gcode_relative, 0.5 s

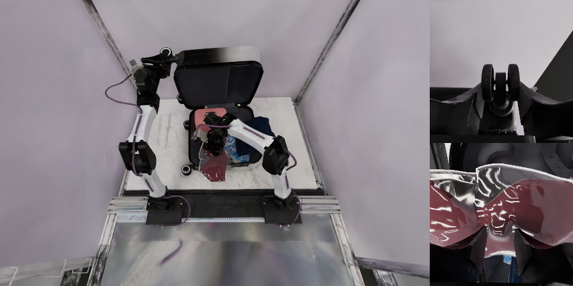R 247 40 147, -14 42 -90, 99 0 -15, 41. L 561 249 494, 95 -15 25, -26 -2 97, 47. Camera -169 13 963, 50 3 -87, 0 -100 -3

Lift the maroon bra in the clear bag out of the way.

T1 G91 G1 X-0.6 Y4.9 Z20.9 A0.3 B-8.4 C2.3 S0.0
T2 G91 G1 X0.0 Y0.0 Z0.0 A0.0 B0.0 C0.0 S36.7
